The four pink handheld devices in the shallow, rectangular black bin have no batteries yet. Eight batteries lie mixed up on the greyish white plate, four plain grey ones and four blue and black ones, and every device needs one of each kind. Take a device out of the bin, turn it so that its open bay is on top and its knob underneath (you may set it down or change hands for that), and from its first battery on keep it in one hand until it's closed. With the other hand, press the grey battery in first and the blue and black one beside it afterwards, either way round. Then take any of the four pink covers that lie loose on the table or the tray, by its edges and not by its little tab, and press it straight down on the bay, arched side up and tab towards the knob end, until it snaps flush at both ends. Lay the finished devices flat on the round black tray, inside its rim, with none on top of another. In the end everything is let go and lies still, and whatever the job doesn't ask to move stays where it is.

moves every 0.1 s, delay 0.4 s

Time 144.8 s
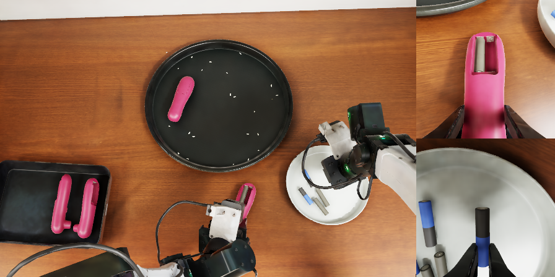C568 R561721321486598517594507534009 L510727294537565567593481468030

R439486470480548522491 L494502501512517522490
R442489470479545520491 L492502502510512517490
R450495473480539516491 L492502503507506512490
R457500477481533513491 L491502503505503509490
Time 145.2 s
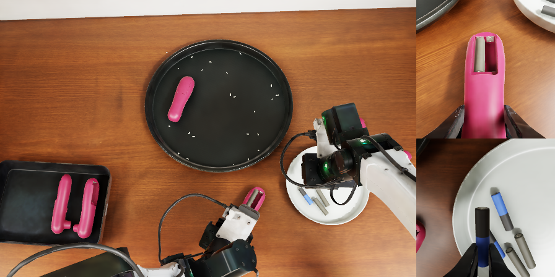C568 R543716312473596510596528491009 L512727292539566564583505444030

R468503482485525510491 L491502502504501507490
R476506485487519508491 L492502502503500505490
R487511488489513505491 L492502502503500505490
R492513490491508502491 L492502502502499504490
